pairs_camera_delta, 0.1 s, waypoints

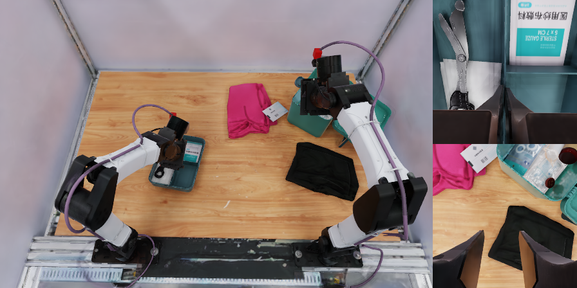R 284 -109 911, 0 -18 98, 100 -1 -1, 40. L -138 74 1037, 9 13 99, 98 17 -11, 2. Camera 979, -1 -50 -87

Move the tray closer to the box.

R: position x=+0 y=+0 z=+0 rotation rx=-0.1 ry=+0.3 rz=+0.7 grip=+1 | L: position x=+43 y=-26 z=-1 rotation rx=+5.2 ry=-1.5 rz=-4.5 grip=-2
